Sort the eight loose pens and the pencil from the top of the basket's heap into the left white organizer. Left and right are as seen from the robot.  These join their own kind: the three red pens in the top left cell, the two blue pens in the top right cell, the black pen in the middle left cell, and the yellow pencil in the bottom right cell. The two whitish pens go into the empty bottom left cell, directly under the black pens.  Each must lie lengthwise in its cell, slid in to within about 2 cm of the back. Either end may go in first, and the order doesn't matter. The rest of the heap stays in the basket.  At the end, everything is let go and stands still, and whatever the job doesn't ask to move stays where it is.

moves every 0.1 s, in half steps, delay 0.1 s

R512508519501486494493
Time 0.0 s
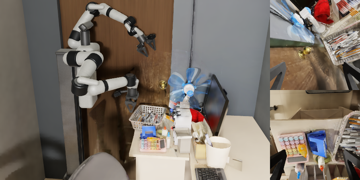C519 R496672648499600504513496599089e431616594 L529602725556583493440534428089e428532753

R524516536503470488493 L500504498
R531518549505464485490e539536524 L500504498
R535514549504466483494e543522524
R537508547504466481490
R537510547504466481493
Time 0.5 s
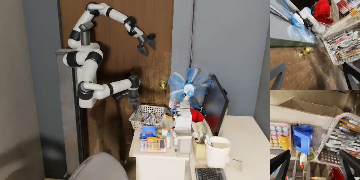C519 R502677657508599508486494599075e437624599 L529602725556583493440534428089e428532753

R532516553507464485490
R532516553507464485494e540528534
R533514551504464483490e536526537
R533512549504464483493
R531514551504466483490
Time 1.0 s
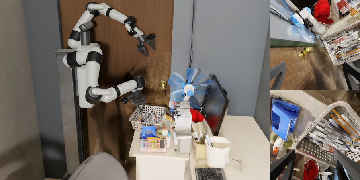C519 R509681669518597516454494588058e446633608 L529602725556583493440534428089e428532753

R532516553507466485494
R527518552505464485490
R532512553506460483493
R538508558506458479490e548408481
R541506548504456478494e564364481
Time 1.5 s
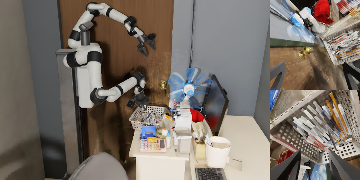C519 R515687684522593528429495571042e453633615 L529602725556583493440534428089e428532753

R547508525500464478490
R551500525500466478493
R550500535502466478490e563390548
R545496550504462479493
R541496546504466481490
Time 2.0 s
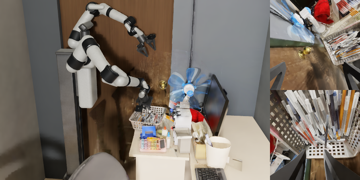C519 R523692693525589539410506544026e468605618 L529602725556583493440534428089e428532753

R532500541502472484494
R520504534501476490500
R512502521501484494500
R512500517501488494493
R509504513501488494493e513482531
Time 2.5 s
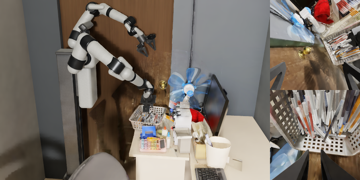C519 R529693701525585546404513526016e475598630 L529602725556583493440534428089e428532753

R508504515501488494500e513482531
R508498515502490496500
R507498513502492496500
R505502510502492496500
R503504510502492496500e509484529
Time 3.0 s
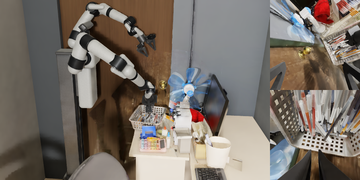C519 R532694704525584548403517519011e478596635 L529602725556583493440534428089e428532753

R501504508500492498500e510478535
R505498510500492496500
R513488513504496496500
R502498502
hold
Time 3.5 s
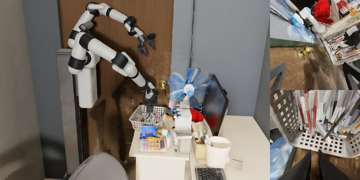C519 R532695705523584550403519514011e479594640 L529602725556583493440534428089e428532753

hold
hold
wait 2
R510520503
R519536504
R515540507500498500500
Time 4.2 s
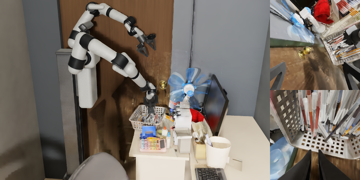C519 R534696705524583550403520514011e479595641 L529602725556583493440534428089e428532753

R501524512e508506535
R503516512e508498537
R513514507
R519510508
R505516506
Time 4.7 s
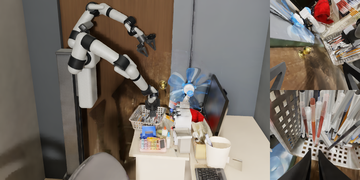C519 R537702706524583550403520513011e481599648 L529602725556583493440534428089e428532753

R499516506e503506528
R503512506500498502500e503500534
R507508505
R511502511
R503508506
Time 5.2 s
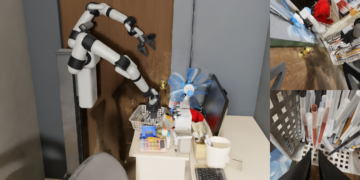C519 R538706706523584550403519512011e482601652 L529602725556583493440534428089e428532753

R500508504
R498504504e501500514
R501500506e501496512
R500500504
R506496503
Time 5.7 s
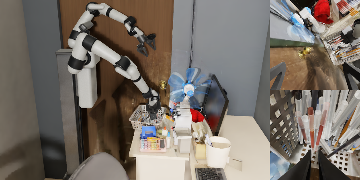C519 R537707707522584550402518512011e482602654 L529602725556583493440534428089e428532753

hold
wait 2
R502508498
R504516498
R504522500500498500500
R496524504
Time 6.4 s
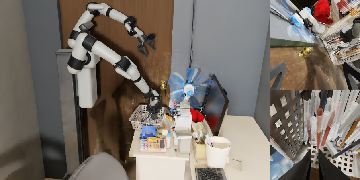C519 R540708706523584550403520513011e482603655 L529602725556583493440534428089e428532753

R497520506
R496516504
R496510504
R496508504
R498510504
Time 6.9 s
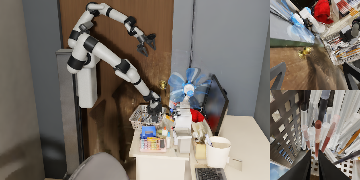C519 R540712706523584550403519512011e481607657 L529602725556583493440534428089e428532753

R498510504
R496510504
R497510506
R498510504
R496510504
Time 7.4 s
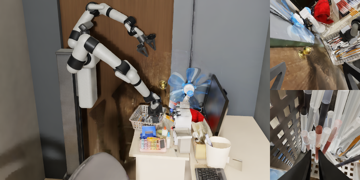C519 R541713706523584550403519512011e481609658 L529602725556583493440534428089e428532753

R492508503
R490508503
R492508501
R494508499
R492508501
R490508503
R490508501
R492508501500500502495
R494508501500500502495
R494508501500500502495
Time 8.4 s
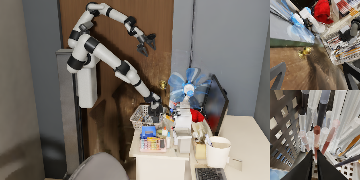C519 R541713707523583551403519512005e481610659 L529602725556583493440534428089e428532753

R492506501
R492506499
R494508497
R494506499
R494506499
R494500499
R492494499
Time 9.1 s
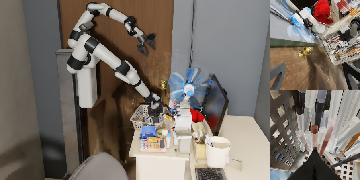C519 R541713707523583551403519512000e481610658 L529602725556583493440534428089e428532753

R492488501
R504480498
R515482488
R515488488
R510494495
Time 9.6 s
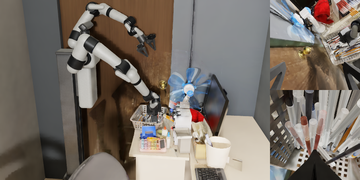C519 R538712708521583551402518510000e481608657 L529602725556583493440534428089e428532753

R508494497
R508494497
R510494497
R508496497
R504496500
R504496500
R504498498
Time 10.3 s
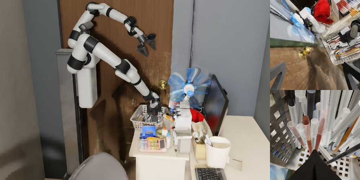C519 R539712708521583551402518511000e481608657 L529602725556583493440534428089e428532753

hold
hold
R504500500500500500513
R508502501500500500513
R510502503500500500510
R503502508
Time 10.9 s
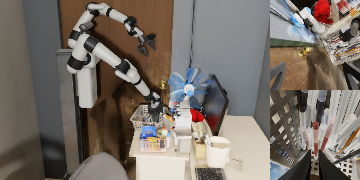C519 R541712705523584550403520512011e481608657 L529602725556583493440534428089e428532753

R496500517
R495500511
R497500506
R497500506
R495500507
